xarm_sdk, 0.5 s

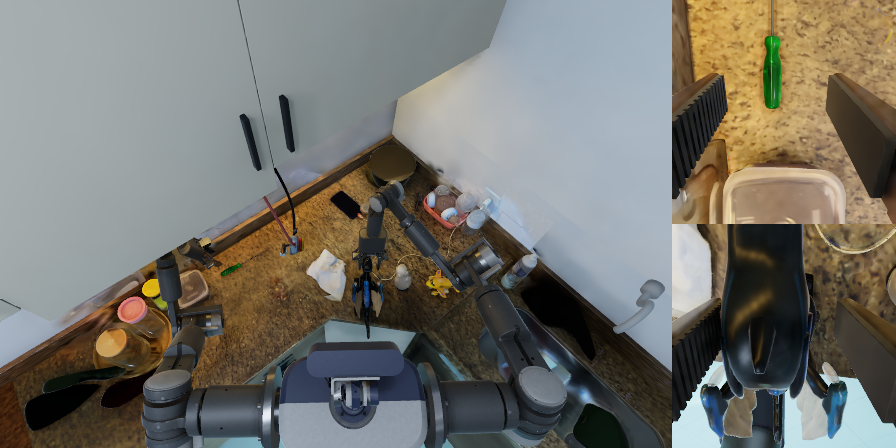R 495 -93 145, -15 1 -99, -2 -100 -1, 58. L 532 463 159, 18 -28 -94, -84 -54 0, 54. Camera -87 35 1383, 53 -1 -85, -2 -100 0
right.set_servo_cartesian([494.8, -92.6, 145.0, -179.4, 8.5, -0.8])
right.set_gripper_position(658)
left.set_servo_cartesian([532.3, 462.7, 158.6, -179.9, -19.2, -57.4])
left.set_gripper_position(614)

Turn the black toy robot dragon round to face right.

right.set_servo_cartesian([494.1, -89.8, 148.3, -178.3, 20.7, -1.1])
right.set_gripper_position(685)
left.set_servo_cartesian([532.3, 462.6, 158.4, -179.9, -19.2, -57.4])
left.set_gripper_position(626)
